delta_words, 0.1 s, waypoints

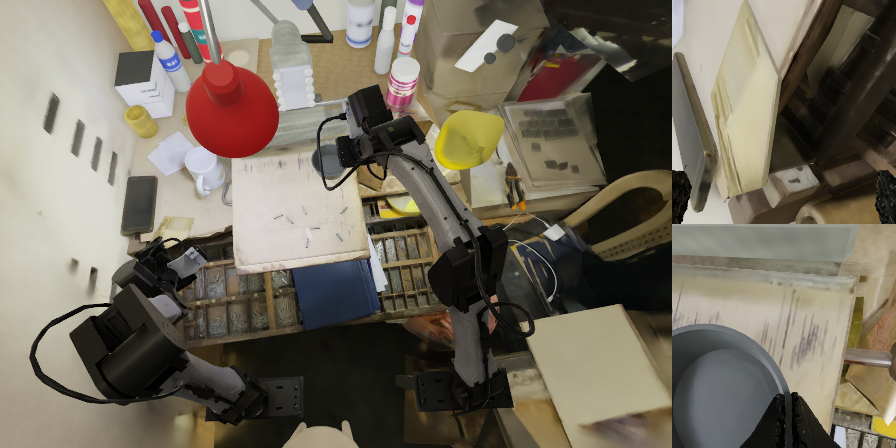R 28 677 471, -31 84 44, 93 19 31, 6. L -424 833 278, -25 55 79, 43 80 -42, 93. Camera 842, 0 92 40, 100 0 0

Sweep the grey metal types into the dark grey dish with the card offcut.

R tipaway 0 close 6 L left 13 up 18 away 23 tipaway 2 cw 1 tipleft 12 open 1
